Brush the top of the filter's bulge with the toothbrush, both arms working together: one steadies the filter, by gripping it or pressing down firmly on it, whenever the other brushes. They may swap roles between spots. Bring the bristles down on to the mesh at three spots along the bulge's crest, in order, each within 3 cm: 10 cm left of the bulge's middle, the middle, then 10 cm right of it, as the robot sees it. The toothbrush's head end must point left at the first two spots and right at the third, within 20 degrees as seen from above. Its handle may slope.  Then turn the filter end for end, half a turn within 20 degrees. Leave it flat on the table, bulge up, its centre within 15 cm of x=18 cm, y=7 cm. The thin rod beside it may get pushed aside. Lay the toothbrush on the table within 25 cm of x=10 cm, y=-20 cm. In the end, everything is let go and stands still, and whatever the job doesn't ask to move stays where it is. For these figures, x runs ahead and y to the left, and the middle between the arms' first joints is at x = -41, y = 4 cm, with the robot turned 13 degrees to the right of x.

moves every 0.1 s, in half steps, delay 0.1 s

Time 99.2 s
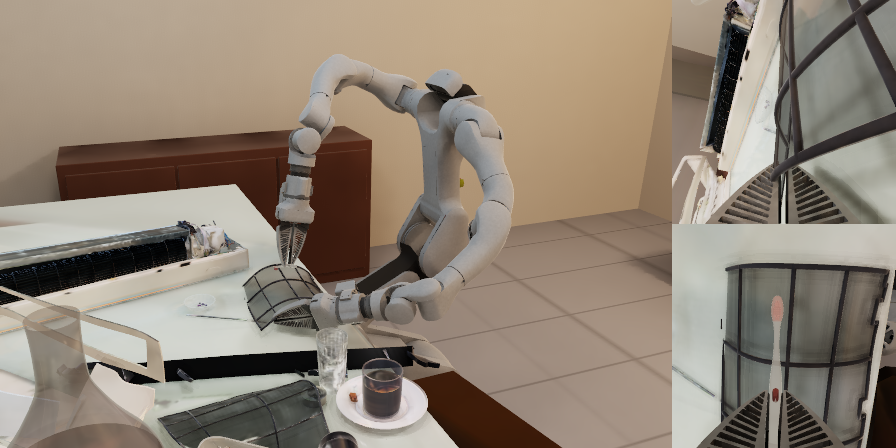C520 R464672647486596474591522535010e492561741 L458690605410530532535593513005e594622612

R503514492
R506514491
R508510487
R511508486
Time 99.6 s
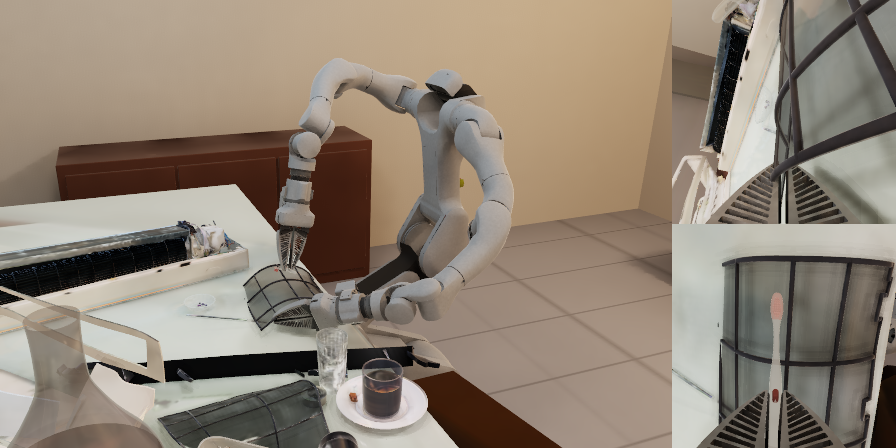C520 R464674644486596474591523534010e492563740 L458690605410530532535593513005e594622612

R509494493
R506480499
R502478500e497502504
R500476500e495502505
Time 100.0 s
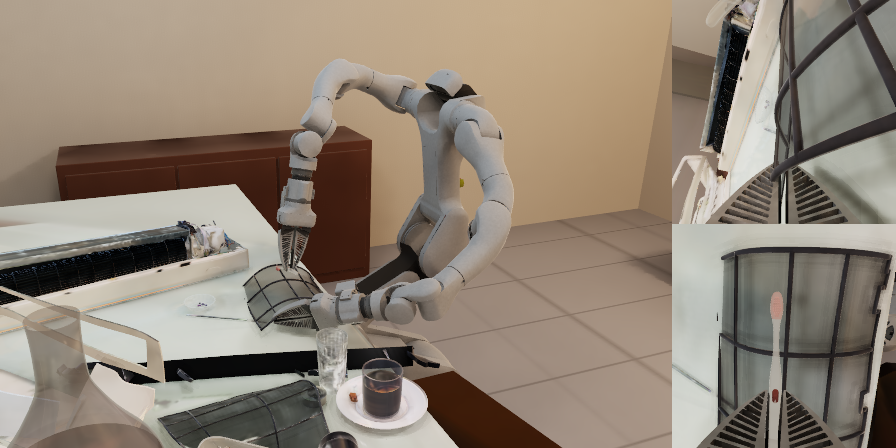C520 R465671643486595474591523535010e493563739 L458690605410530532535593513005e594622612

R501480508
R501474504
R500480502
R500490502
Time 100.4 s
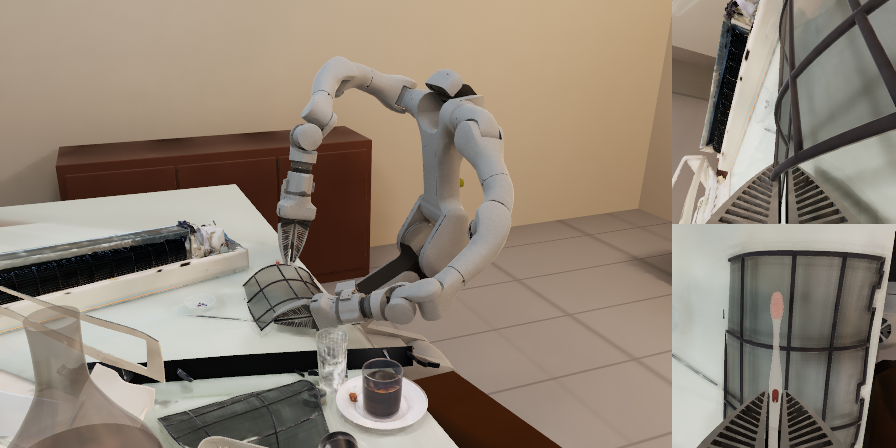C520 R465667644486596474591522535010e493562740 L458690605410530532535593513005e594622612

hold
hold
hold
hold
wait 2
